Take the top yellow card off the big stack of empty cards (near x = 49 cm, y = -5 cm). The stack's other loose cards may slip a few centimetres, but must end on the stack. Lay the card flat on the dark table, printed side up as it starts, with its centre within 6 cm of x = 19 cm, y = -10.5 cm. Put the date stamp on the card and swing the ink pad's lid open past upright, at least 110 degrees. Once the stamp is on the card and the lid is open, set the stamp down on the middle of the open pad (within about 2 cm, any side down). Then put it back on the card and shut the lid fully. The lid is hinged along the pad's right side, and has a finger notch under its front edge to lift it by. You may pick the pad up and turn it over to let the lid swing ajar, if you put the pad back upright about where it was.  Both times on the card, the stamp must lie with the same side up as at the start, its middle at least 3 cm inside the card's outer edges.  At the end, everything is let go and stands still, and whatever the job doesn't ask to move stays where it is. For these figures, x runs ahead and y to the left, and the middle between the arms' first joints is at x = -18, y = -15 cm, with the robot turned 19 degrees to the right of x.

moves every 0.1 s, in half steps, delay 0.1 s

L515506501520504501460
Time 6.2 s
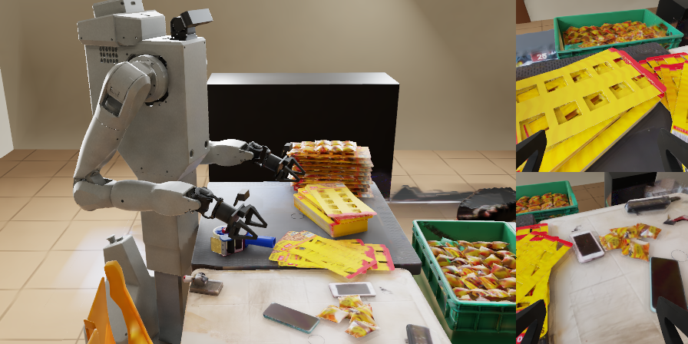C520 R500689623588535469466501406089e353679683 L541688741588537470468500405089e390678789

L533516499539510501460
L549512499551514499460
L556510503552514498460
L553514504553514500460
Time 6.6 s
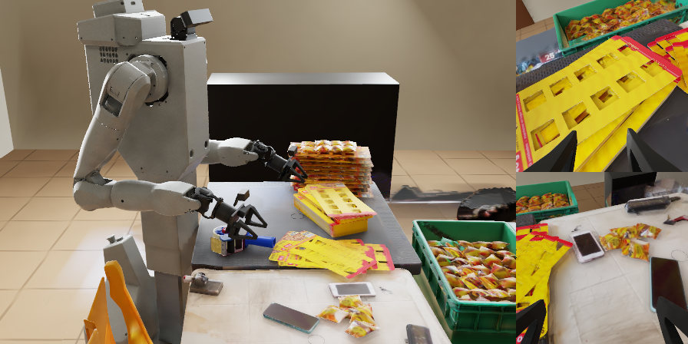C520 R500689623588535469466501406089e353679683 L546691741586545475462522410032e399680796

L553514504551516501475
L555514506553516500495
L556512508553514500500
L556510508552514498500e612486551
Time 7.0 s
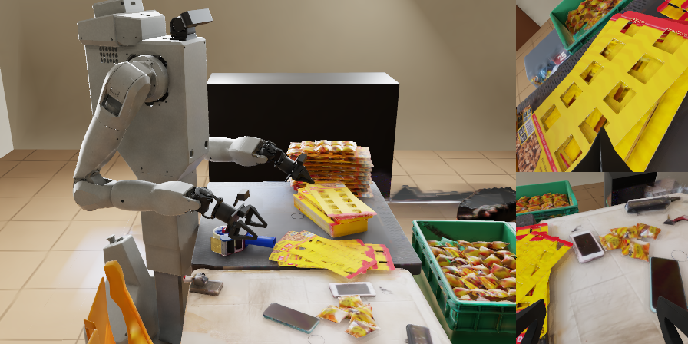C520 R500689623588535469466501406089e353679683 L554695741582554485453550428000e419680808

L558510509552514498500e596490525
L557512509553512500500
L554512504551512501500
L552518498551512501500
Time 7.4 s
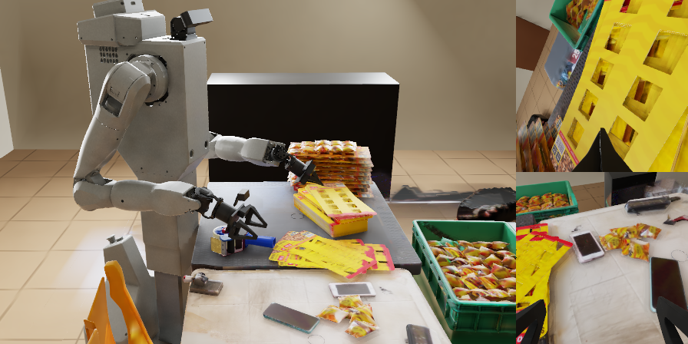C520 R500689623588535469466501406089e353679683 L563697742582558497448572454000e435679812

L555526499556514503500e570502477
L565532504549512501500e570498481
L572534512539508497500
L560546512521504499500
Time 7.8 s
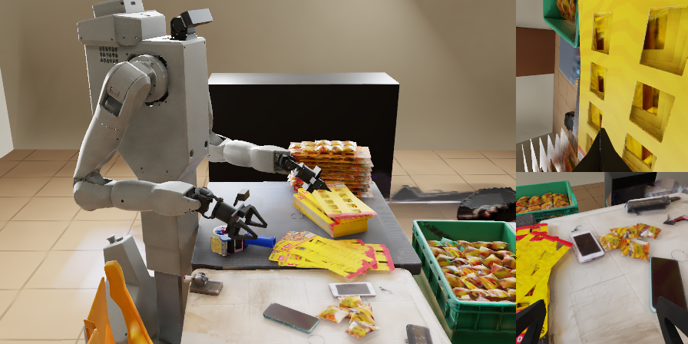C520 R500689623588535469466501406089e353679683 L572703741581558509444581484000e444681806

L544550510509502501500
L524538508e475522441
L509530501e461526433
L496526495e458524436
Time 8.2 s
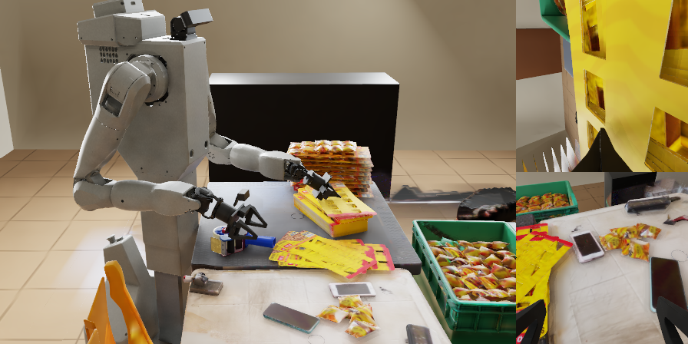C520 R500689623588535469466501406089e353679683 L581710744582556513444583491000e448682801

L490530489
L492524495
L499516503e491504488
L499514504e494502489
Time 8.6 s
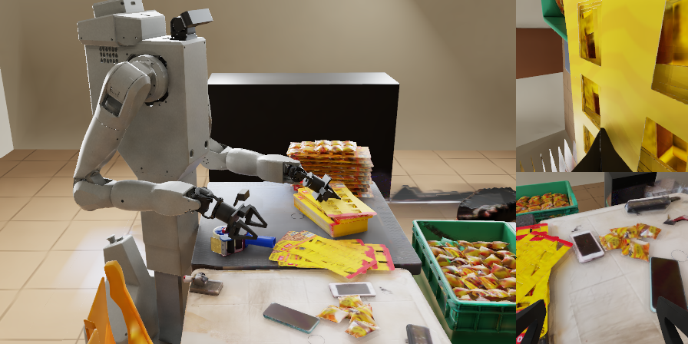C520 R500689623588535469466501406089e353679683 L580711742582555512445583490000e443685793

L497514503
L497514503
L497514503
L497512503
L497512503
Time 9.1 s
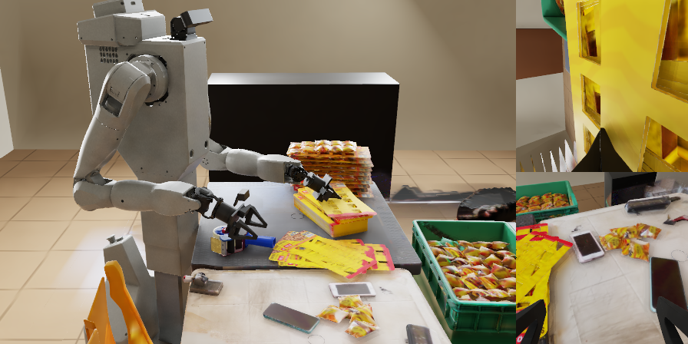C520 R500689623588535469466501406089e353679683 L581711743582556512445583490000e442685792

L497510503
L497510503
L494506500
L493502498
L477502495e466510472
L459504493e444512463
L446506485
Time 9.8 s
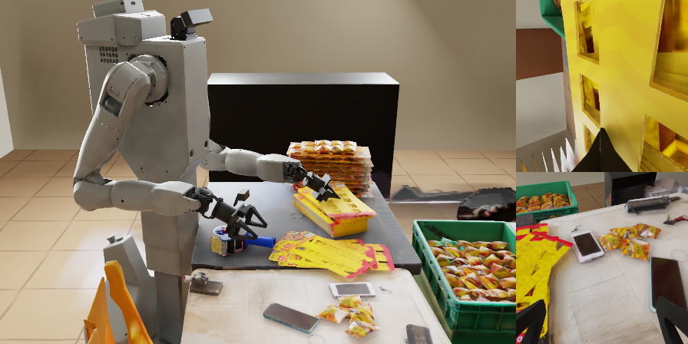C520 R500689623588535469466501406089e353679683 L579711744582556513445583492000e440685791

L443504478
L457494488e450506473
L468484494e456506465
L456470484498500494500
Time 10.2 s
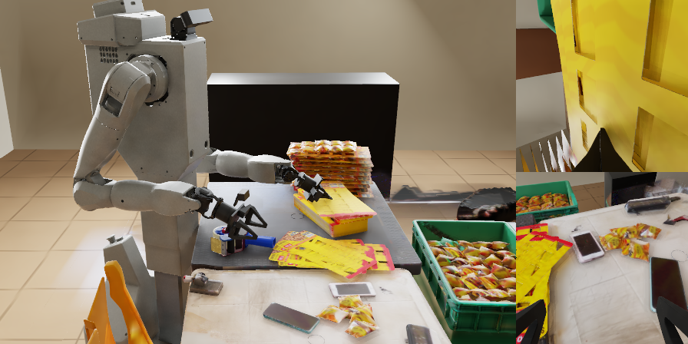C520 R500689623588535469466501406089e353679683 L571711742581557513444582492000e430686787

L446456475499500485500
L419462470505500466500e380492462
L397472463508500450500e346482443
L382496451505500443530e334474434
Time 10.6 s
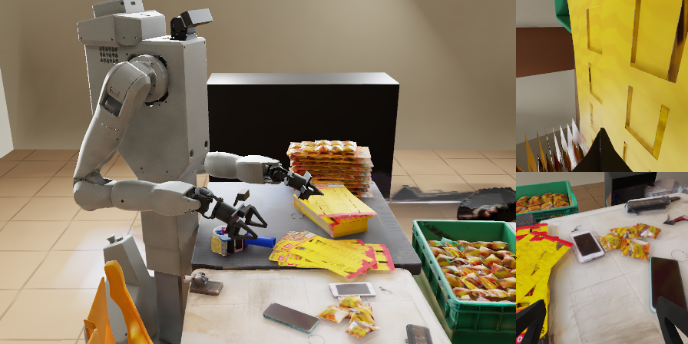C520 R500689623588535469466501406089e353679683 L561705739588545515456589494000e417686783

L375514447506502440530e350466443
L410528469507500438524e400474453
Re500500500 L443526484506498457505e451486482
L467530491505498456500e482494479
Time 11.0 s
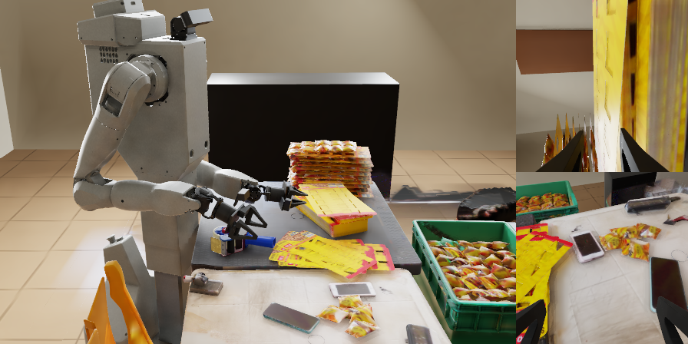C520 R500689623588535469466501406089e353679683 L544708732598516515484599497029e397683775

L486520497505500473500
L499512496501500491500
L506484500498500494500
L509476501498500494500
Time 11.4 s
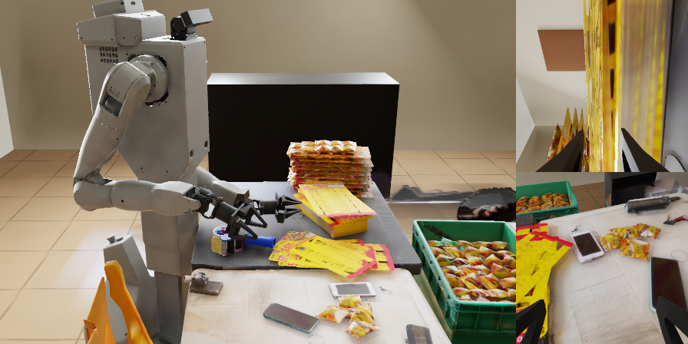C520 R500689623588535469466501406089e353679683 L540714731599503515497600500029e395682773

L508480499
L509480501500500494500
L507482502
L506484500
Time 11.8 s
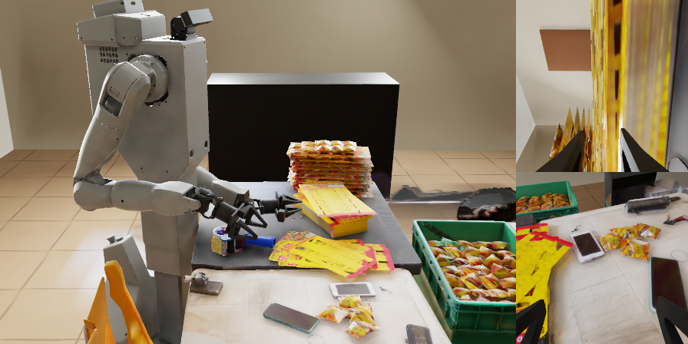C520 R500689623588535469466501406089e353679683 L541713731599502515498600500029e395682773

L504490501
L502496499
hold
hold
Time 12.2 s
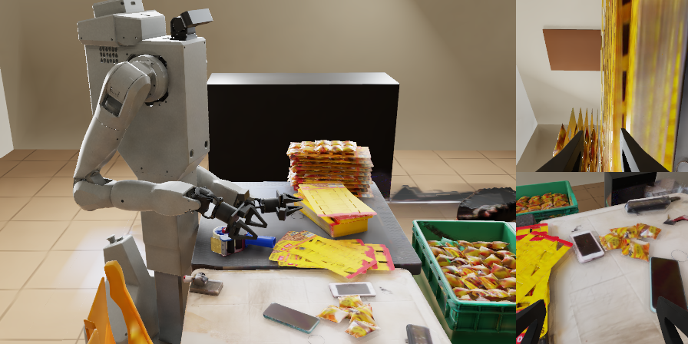C520 R500689623588535469466501406089e353679683 L541711731599501515499600500029e395682773

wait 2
L518500504
L537500508500498500500
L546496509
L543498506
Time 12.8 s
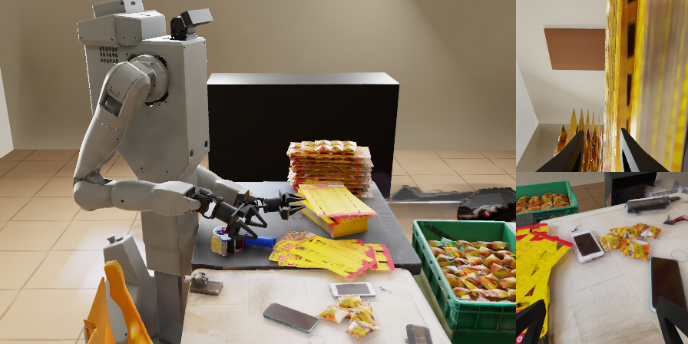C520 R500689623588535469466501406089e353679683 L545710732599500516500600500029e398683772

L536502504
L534504507
L521504505501500502494
L510502503500500500494
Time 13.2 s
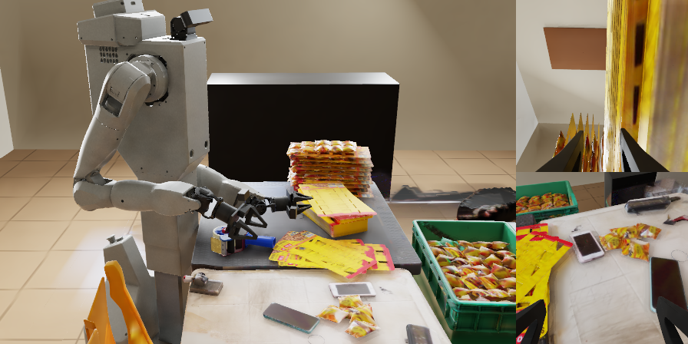C520 R500689623588535469466501406089e353679683 L552710733599500516500600499028e403685771

L500504500500500500488
L500506500501500502488
L500506500501500502489
L498504501500500500492
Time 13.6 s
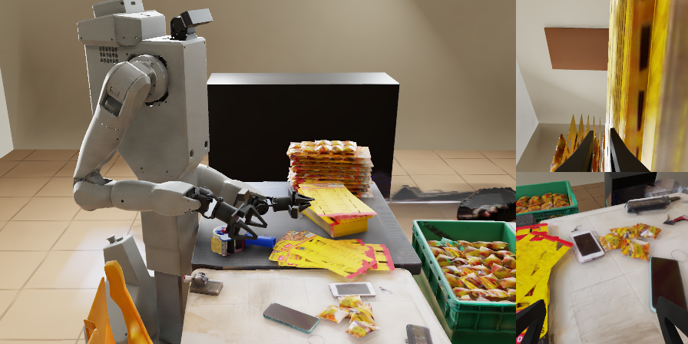C520 R500689623588535469466501406089e353679683 L553710733599499516501600499011e405685771

L498502501500500500494
hold
hold
hold
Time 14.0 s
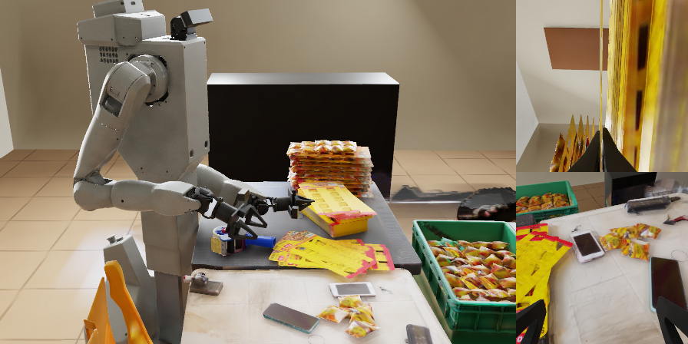C520 R500689623588535469466501406089e352679683 L553710733599499516501600499002e404685771

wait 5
R480506499501500504494 L492482501
R463512498503500508494 L483464500
R432522495503498514491 L452462502501508497500
R414528497504498518494e425464491 L423476500501516497500
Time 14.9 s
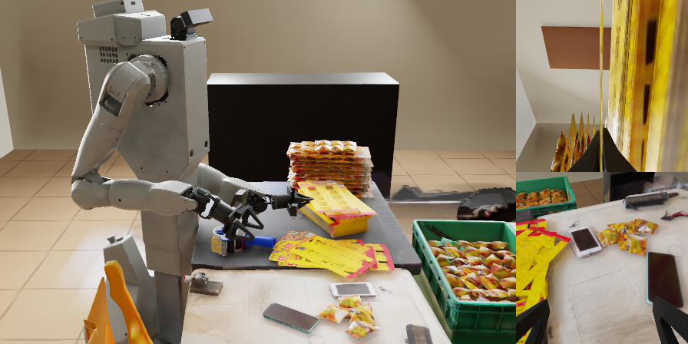C520 R496690623587538469466501406082e349677684 L551707734599500516500600499002e402684774

R401530495505498519500 L391498505503520501500
R399532498505498519500 L376506511503522503500
R401530495505498519500 L369506507501524502500
R402530499507498521500 L367498508500524500500
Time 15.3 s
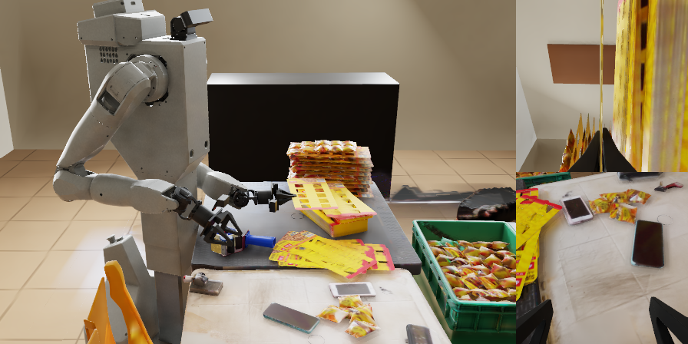C520 R478695621582549471467500406078e335669683 L532705734600500503500600499002e387678785

R401530497507498521500 L365498508501524502500e413430589
R401530497505496519500 L362500507501526504500e421424594
R402530499505496519500 L365510508503526508500e435420598
R400530500507498519500e447446525 L369520509505526513500
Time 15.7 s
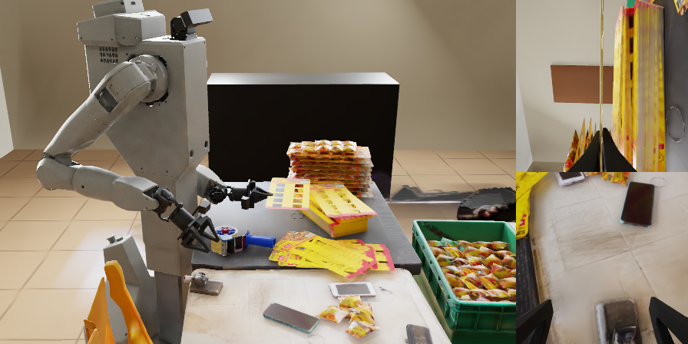C520 R459701620575560475468500405078e323660684 L509704734599500487499600499002e373666800

R402530499507498519500e456448533 L388536506506522523500
R401530497507500519500 L408544505508518527500
R419540499506500517500 L443542501506512521500e512472564
R438546493504498516500e487480517 L468532501505506513500e530492553
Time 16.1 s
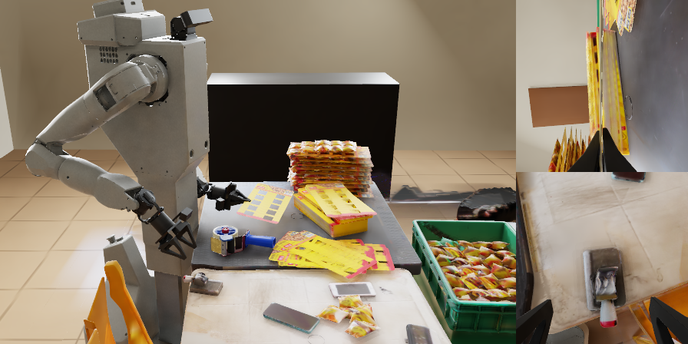C520 R441706619568570478470500405078e314651687 L488712735595517474483599504002e365654814

R479546495503498509500e515512518 L492532503505504509500
R505546490 L503534508505502507500
R518526496 L500538500503500509500
R509508497 L498536501503500509500e533512520
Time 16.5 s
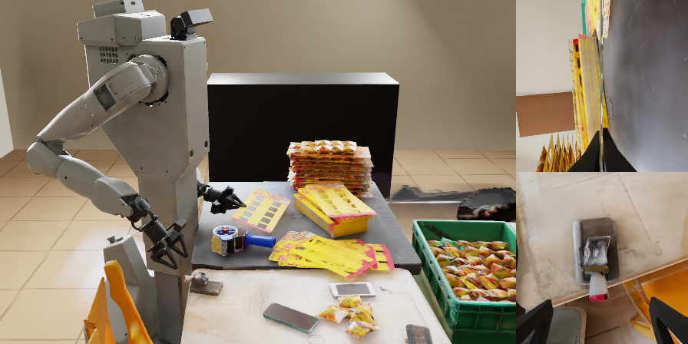C520 R437715619564575481470501404078e314650689 L485718735593524472477597507002e369653821

Re512508517 L502520499e531510521
Re511506517 L504504499
L508500505
R504500501
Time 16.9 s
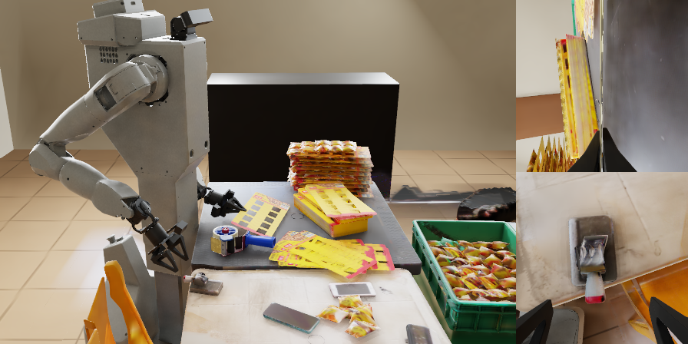C520 R437716618563575480470500405078e316652691 L485722735592528472473596508002e373655823

hold
hold
hold
hold
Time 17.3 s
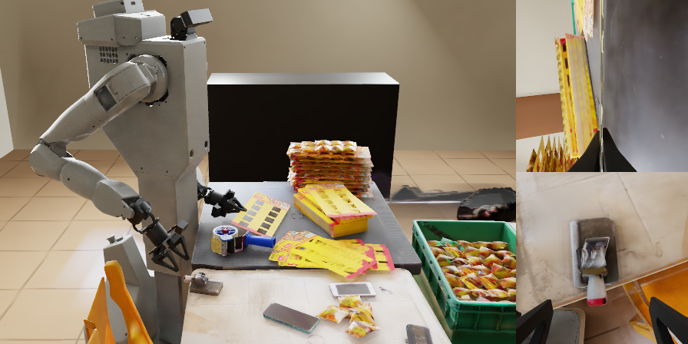C520 R437715618564575480470500405078e317653691 L485722735592528472473596508002e373655823

hold
R519512500501502504500 L506506498504500511529
R540524500503502508500 L509514497507500525529
R554528497503502508500 L516512496508500529520
R550528492500502506500 L524504496509500526500e551514530
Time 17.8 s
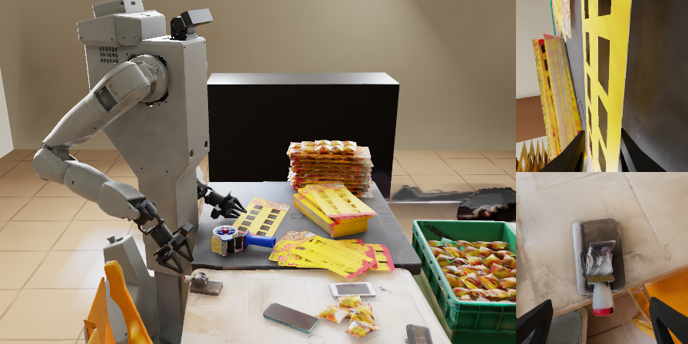C520 R442718619561577481469501405078e320656690 L484726735587541473461591511028e375655824

R535528490 L507506502508500523500e543506531
R523530494 L493500505504502516500
R517530494 L473494514503500508500
R512530493e523518500 L453494517
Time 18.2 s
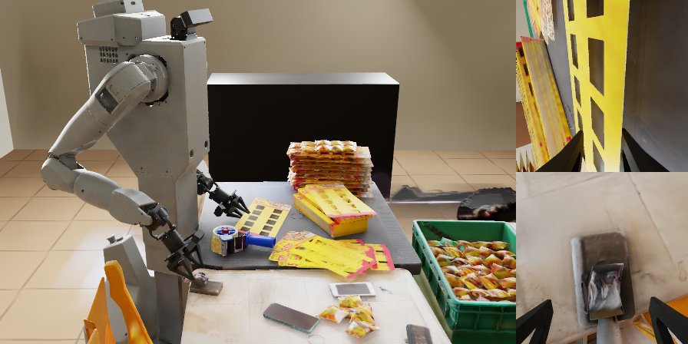C520 R449724617559578481469500405078e327663687 L486727735581553475449585515029e380656829

R515524495501500502495e522518503 L460458512
R515518495500500500495 L477426508
R510510498500500500490 L512394532
R503506501500500500490 L533388556
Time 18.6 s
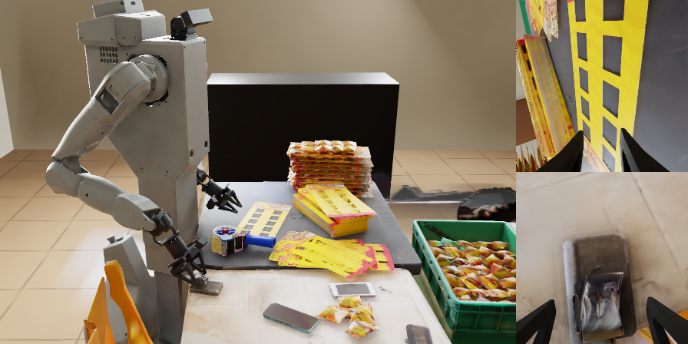C520 R451728616559578480469499405072e330666686 L479718737580555476447583515029e377649834

R499502503500500500490 L553406594e543426595
R498502501500500500490 L549434606e546414598
R498502501500500500490 L544450603
R498502501500500500490 L540454592
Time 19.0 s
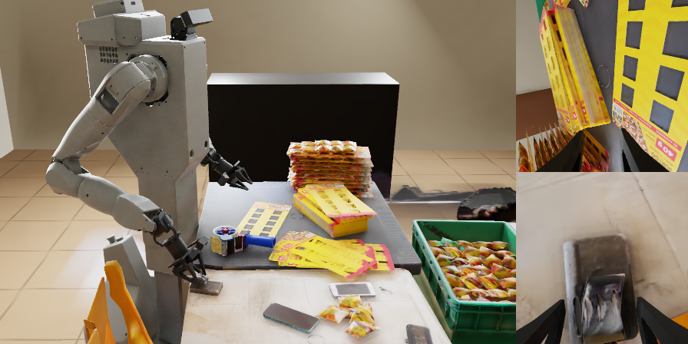C520 R451728616559578480469499405055e331666686 L490701755581553477449585514029e385637849

R498502501500500500490 L527464565499504504500e804352654
R498502501500500500490 L544456580e835334639
R500502500500500500490 L541462572506504500500e804348618
R500500500500500500490 L536468564507504502500e768364595
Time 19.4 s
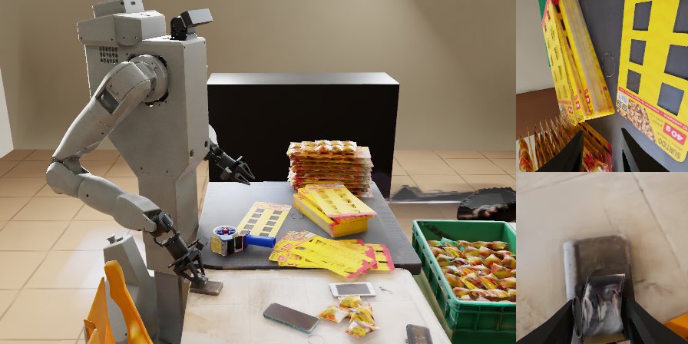C520 R451728616559578480469499405040e331666686 L491699759581553475448585512029e400628861

R500500500501500502490 L529474556509502501500e731382576
R498502501501500502495 L525478546509502501500e695398557
R500500500500500500495 L521482539509502501500e660416542
R500500500500500500495 L516486528509504501500e621436529
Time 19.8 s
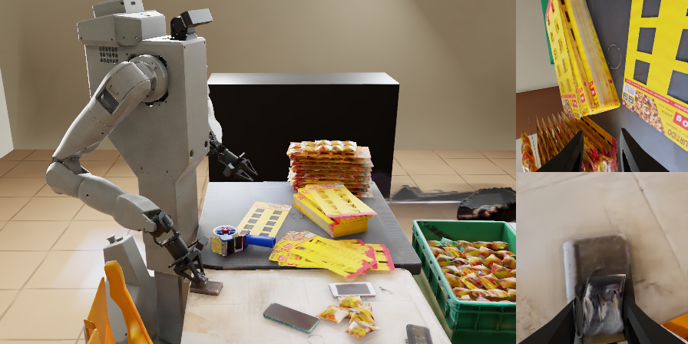C520 R451728616559578480469499405038e331666686 L494697764581553475448584512029e418619869

R500500500500500500505 L511490519506504500500e583454517
L505494507e545476507
hold
L495502498
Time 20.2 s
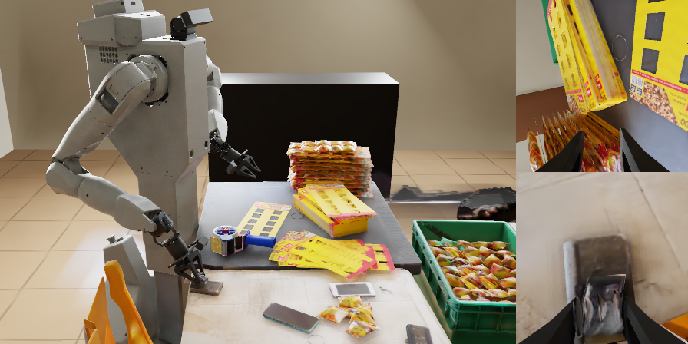C520 R451728616559578480469499405038e331666686 L497695767581553475449585516029e432612872

hold
hold
hold
R500472500
R500444500499500498500
